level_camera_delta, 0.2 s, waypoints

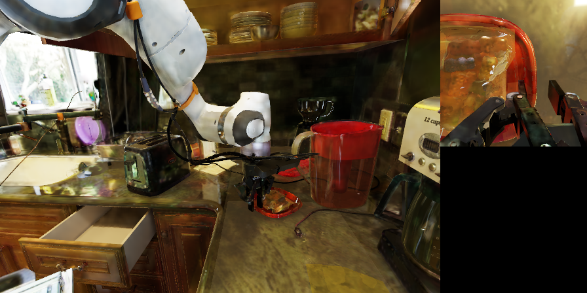R 89 377 588, 0 100 -1, -86 0 -52, 28. Camera 606, -2 29 96, 100 6 0

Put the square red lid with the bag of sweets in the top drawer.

R502509502501500500499
